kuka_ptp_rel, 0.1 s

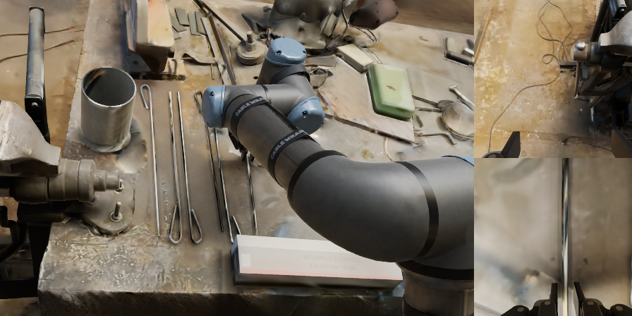R joints -85 -131 -75 -64 90 -169, 741 -376 16, 1 0 -100, 10 99 0, 19. L joints -43 -52 -111 -85 70 42, 368 376 381, 48 2 -87, 2 -100 -2, 88. Camera -4 5 881, 62 -30 -73, -19 -96 23

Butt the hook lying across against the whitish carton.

R: PTP_REL {A1 0.06, A2 0.19, A3 0.09, A4 -0.32, A5 0.00, A6 0.06}
R: GRIP(18.0)
